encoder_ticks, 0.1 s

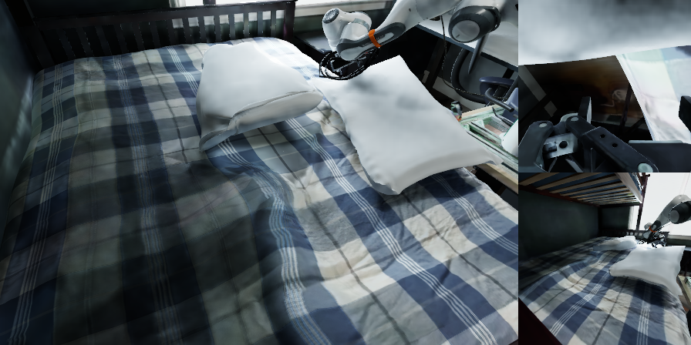R joints -49 66 -24 -59 -17 113 58, 212 -726 154, -59 -17 -79, 77 -42 -49, 83. Camera 1167 383 749, -30 -68 -67, -92 39 1
1487,2799,1778,1382,1852,3335,2708,83

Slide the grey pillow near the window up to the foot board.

1519,2747,1773,1265,1848,3386,2754,83
